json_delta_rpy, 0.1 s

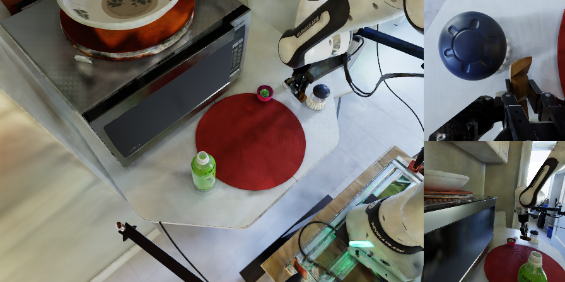R 444 -214 35, -21 1 -98, 17 99 -2, 22. Camera 191 410 826, 34 -29 -89, -64 -77 0

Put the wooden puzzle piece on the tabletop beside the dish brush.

{"arm": {"position": {"x": 0.1, "y": -0.2, "z": 0.5}, "grip": 0.51}}
